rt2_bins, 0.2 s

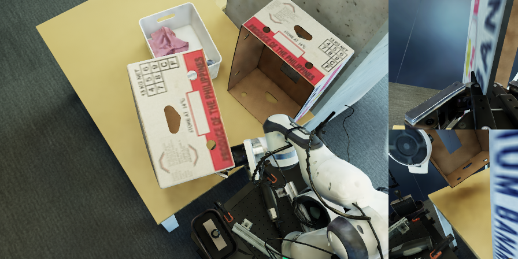R 459 158 366, 37 93 -2, 85 -33 42, 5. Camera 241 366 1509, 28 -22 -93, -61 -79 1

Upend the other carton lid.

0 114 128 113 143 155 136 255
